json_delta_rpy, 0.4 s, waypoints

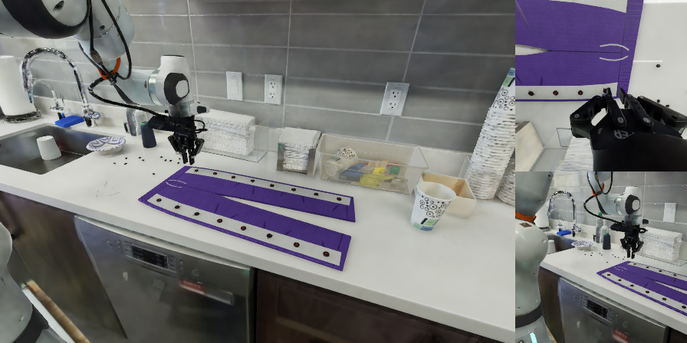R 603 197 55, 1 -1 -100, -20 98 -1, 24. Camera 28 -467 481, 74 47 -49, 55 -84 1

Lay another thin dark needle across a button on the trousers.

{"arm": {"position": {"x": -166.9, "y": 70.3, "z": 13.4}, "rotation": {"roll": 0.7, "pitch": 0.2, "yaw": -17.8}}}
